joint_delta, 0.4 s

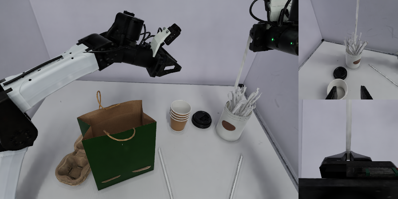R joints 24 79 100 -38 20 -1, 390 -286 473, 96 6 -28, -9 99 -12, 4. L joints -44 119 128 -32 28 11, 367 -68 372, 26 -90 -36, -96 -28 0, 31. Camera -149 14 676, 75 -1 -66, 2 -100 3

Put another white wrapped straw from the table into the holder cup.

R483497457541481496499 L500500500500500500501
